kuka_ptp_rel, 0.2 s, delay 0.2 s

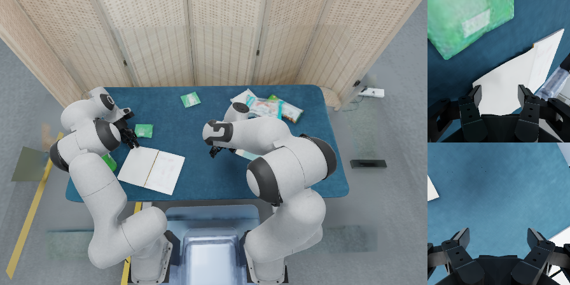R joints 18 8 4 -141 27 145 88, 423 -47 102, -12 24 -96, -70 67 25, 80. L joints 31 51 -11 -85 -5 89 4, 486 396 36, -57 -47 -67, -21 -71 68, 51. Camera -106 -22 1211, 46 0 -89, 0 -100 0

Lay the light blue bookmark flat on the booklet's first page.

R: PTP_REL {A1 -1.14, A2 0.23, A3 -1.47, A4 -0.99, A5 -3.45, A6 1.49, A7 -3.30}
L: PTP_REL {A1 -0.01, A2 -0.01, A3 0.01, A4 0.00, A5 -0.05, A6 0.04, A7 0.01}
